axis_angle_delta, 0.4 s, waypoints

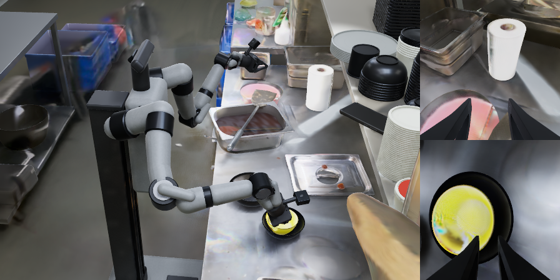R 543 -242 119, 35 40 -85, 34 -90 -28, 19. L 448 635 259, 82 46 -34, 48 -88 0, 37. Base. Camera 431 -1487 1276, -9 82 -56, 99 11 0

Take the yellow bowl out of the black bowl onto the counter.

right position: 0.8 -0.3 -2.0; rotation: -0.89 -0.27 -0.38 1.6; gripper: 1.9
left position: 0.0 0.0 0.0; rotation: -0.64 0.63 -0.45 0.2; gripper: 3.8
base: 0.0 0.0 0.0
